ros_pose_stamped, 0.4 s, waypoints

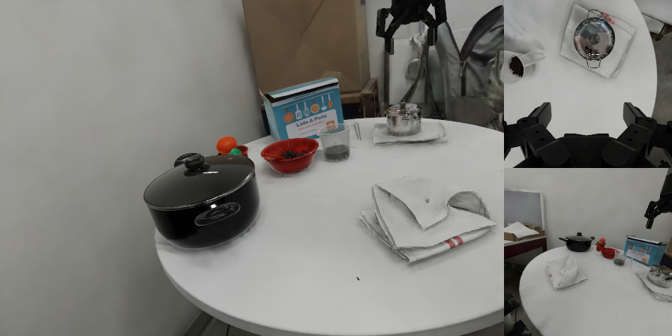R 605 -323 257, 0 0 -100, -66 -75 0, 85. Camera 225 455 365, 76 -52 -38, -62 -75 -22
pose: {position: {x: 0.6047, y: -0.3228, z: 0.2568}, orientation: {x: 0.937, y: -0.351, z: 0.001, w: 0.001}}
gripper: {position: 0.0850}

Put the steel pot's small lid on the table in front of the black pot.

pose: {position: {x: 0.6711, y: -0.4027, z: 0.1658}, orientation: {x: 0.936, y: -0.351, z: 0.000, w: 0.000}}
